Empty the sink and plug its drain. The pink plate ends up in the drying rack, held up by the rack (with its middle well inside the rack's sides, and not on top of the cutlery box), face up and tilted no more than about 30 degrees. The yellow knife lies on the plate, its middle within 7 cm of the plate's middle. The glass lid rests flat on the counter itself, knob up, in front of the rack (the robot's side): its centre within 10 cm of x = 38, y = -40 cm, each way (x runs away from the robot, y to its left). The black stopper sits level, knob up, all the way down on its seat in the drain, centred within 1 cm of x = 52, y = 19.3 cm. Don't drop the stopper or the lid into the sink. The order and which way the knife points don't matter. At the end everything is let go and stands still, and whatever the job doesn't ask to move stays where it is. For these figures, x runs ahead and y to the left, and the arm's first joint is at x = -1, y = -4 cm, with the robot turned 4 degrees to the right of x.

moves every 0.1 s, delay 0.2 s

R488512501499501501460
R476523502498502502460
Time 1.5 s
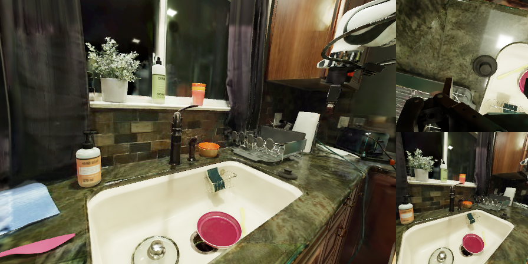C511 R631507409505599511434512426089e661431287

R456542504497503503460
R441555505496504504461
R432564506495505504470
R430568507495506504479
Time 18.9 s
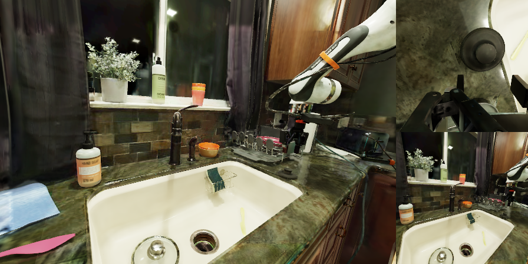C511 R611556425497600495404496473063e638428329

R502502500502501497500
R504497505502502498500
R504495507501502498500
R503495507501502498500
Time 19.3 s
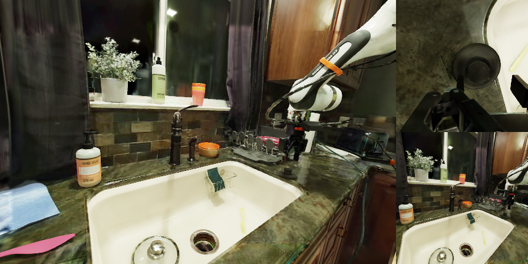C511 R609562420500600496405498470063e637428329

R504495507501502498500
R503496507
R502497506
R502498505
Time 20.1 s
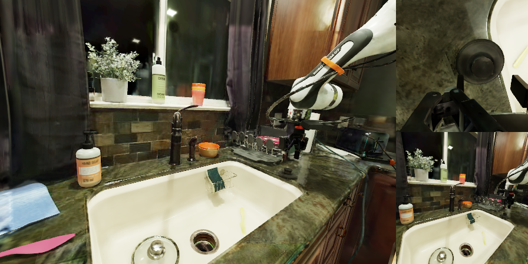C511 R610560421501600498404500471062e637428329

hold
hold
hold
hold
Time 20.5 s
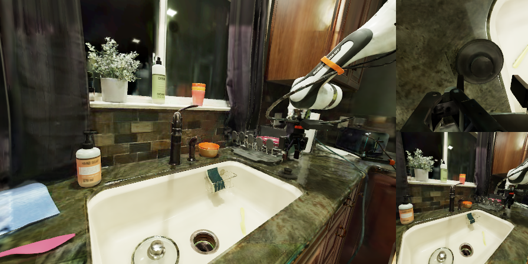C511 R610560421501600497404500471062e637428329

hold
hold
hold
hold
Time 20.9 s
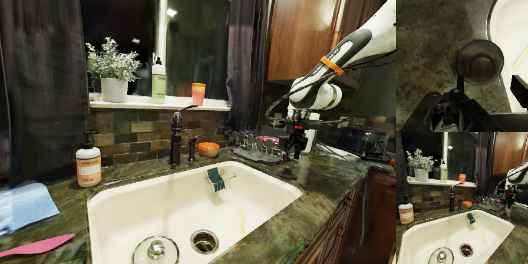C511 R610561421501600497404500471062e637428329

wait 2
R499512500
R499525499
R499535499
R498541501
R498538500
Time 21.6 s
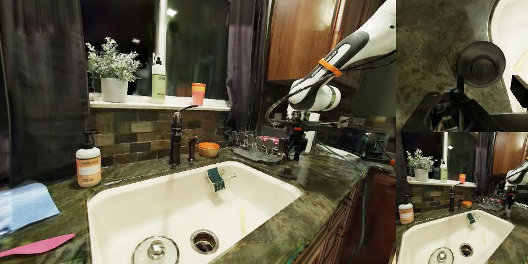C511 R610563421502600496404501471062e636429331

R497532500
R497522500502500503500
R496515499502500503500
R496508499502499503500
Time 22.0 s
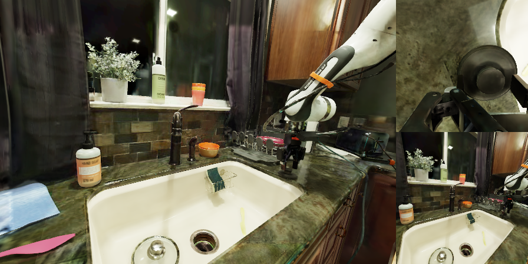C511 R611573421504600495404502472062e632431338

R496504499502499503500
R496502499502499503500
R496501499502499503500
R496501499502499503500
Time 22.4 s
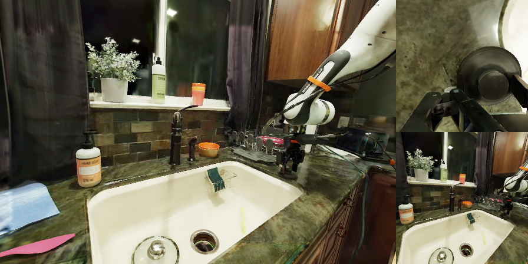C511 R611576421504600495404503472062e631432340

R496501499502499503500
R497502498502499503500
R498502497
R499501497
R500499498
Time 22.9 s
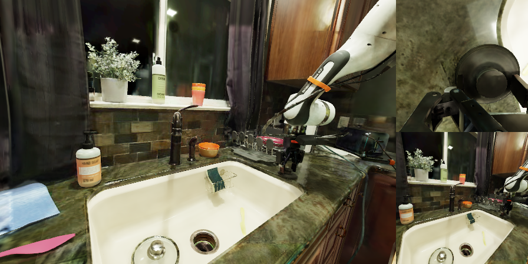C511 R610576422502600497404501472062e630432340

R501498499
R501497500
R501497500
R501497500
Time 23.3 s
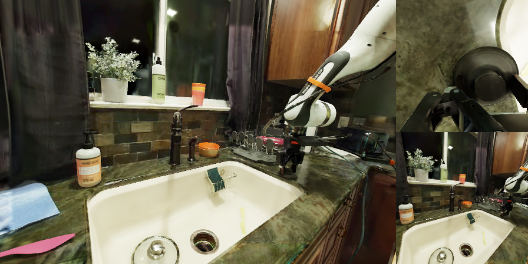C511 R609577421501600497404501471062e630432339

R501498499
R500499499
hold
hold
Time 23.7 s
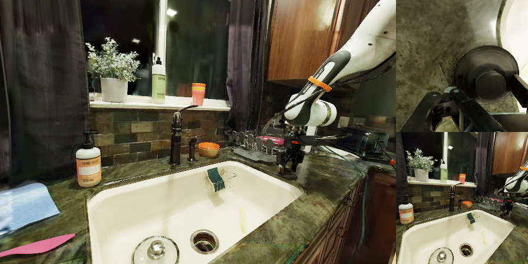C511 R610576421501600497404500471062e631432339

hold
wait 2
R501500500499500500460
R500500500499500500460
R500500500499500500460
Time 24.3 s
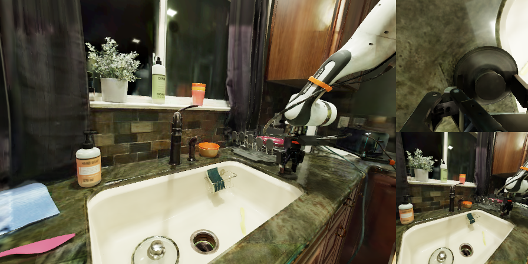C511 R610576421501600497404500471061e631432339

R500500500499500500460
R500500500499500500460
R501501499499500499466
R501501500499500499466
